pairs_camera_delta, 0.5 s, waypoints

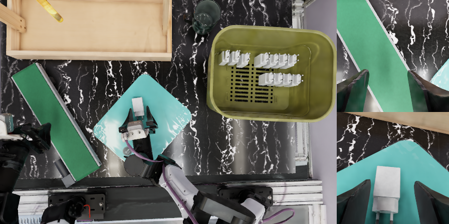R -102 -6 681, -18 -97 15, 98 -19 -7, 56. L -375 39 558, -4 -80 60, 100 -2 4, 51. Camera 741, 4 -1 -100

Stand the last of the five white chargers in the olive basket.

R: position x=-5 y=+0 z=-10 rotation rx=+1.9 ry=-5.9 rz=+2.3 | L: position x=+0 y=+0 z=+0 rotation rx=+0.0 ry=+0.0 rz=+0.1 grip=-1
